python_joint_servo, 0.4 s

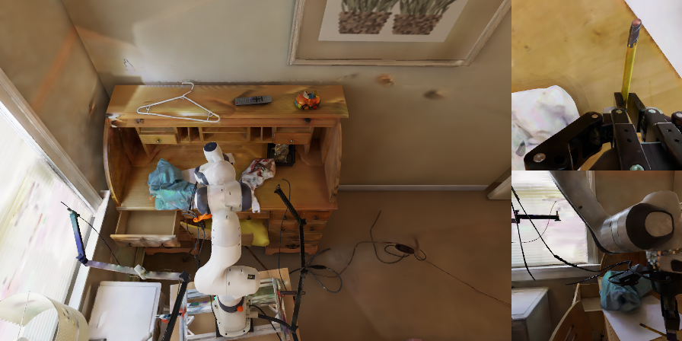R joints -9 33 9 -106 -22 140 50, 652 -32 243, 4 -16 -99, 56 82 -11, 6. Camera -377 -51 1838, 56 -8 -83, -14 -99 1
arm.servo_j([-0.154, 0.579, 0.153, -1.846, -0.383, 2.448, 0.872])
arm.gripper.move(0.006)

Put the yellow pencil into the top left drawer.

arm.servo_j([-0.078, 0.240, 0.257, -2.259, -0.384, 2.402, 0.991])
arm.gripper.move(0.000)
